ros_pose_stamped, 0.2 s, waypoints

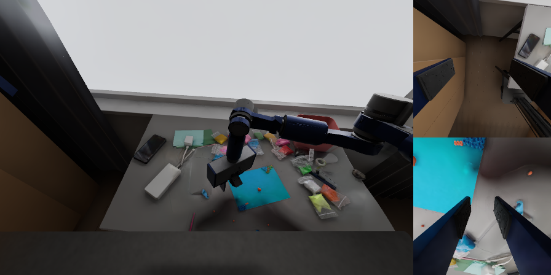R 405 -83 48, -1 0 -100, -50 87 1, 35. L 531 593 376, 18 0 -98, -1 -100 0, 86. Base. Head 0 49. Camera 117 -2 646, 66 0 -75, 0 -100 0
right_pose: {position: {x: 0.4045, y: -0.0826, z: 0.0476}, orientation: {x: 0.256, y: -0.967, z: -0.003, w: 0.007}}
right_gripper: {position: 0.0350}
left_pose: {position: {x: 0.5306, y: 0.5927, z: 0.3757}, orientation: {x: -0.996, y: 0.004, z: -0.092, w: 0.002}}
left_gripper: {position: 0.0860}
base: {forward: 0.0000, left: 0.0000, turn_left: 0.000}
head: {pan: 0.000, tilt: 0.848}

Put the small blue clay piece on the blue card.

right_pose: {position: {x: 0.3941, y: -0.0302, z: 0.0485}, orientation: {x: 0.352, y: -0.936, z: -0.002, w: 0.005}}
right_gripper: {position: 0.0354}
left_pose: {position: {x: 0.5306, y: 0.5928, z: 0.3757}, orientation: {x: -0.996, y: 0.004, z: -0.092, w: 0.002}}
base: {forward: -0.0001, left: -0.0002, turn_left: 0.000}
head: {pan: 0.000, tilt: 0.846}
